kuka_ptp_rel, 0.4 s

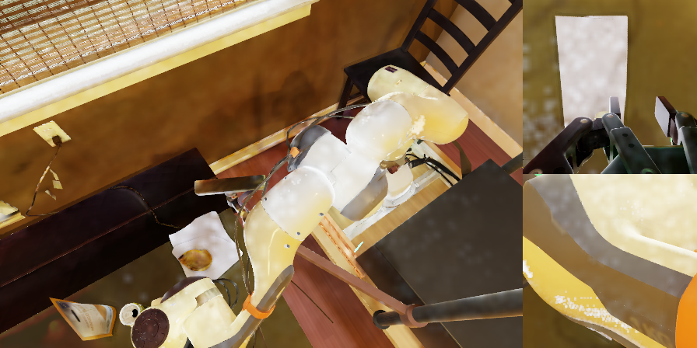R joints 101 66 -5 -56 9 126 68, 792 118 80, 8 5 -100, 89 45 9, 36. Camera 607 214 1040, -25 -38 -89, -83 56 0

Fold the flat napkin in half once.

PTP_REL {A1 0.49, A2 -7.18, A3 -1.08, A4 -5.03, A5 -1.04, A6 -5.48, A7 -0.07}
GRIP(36.8)
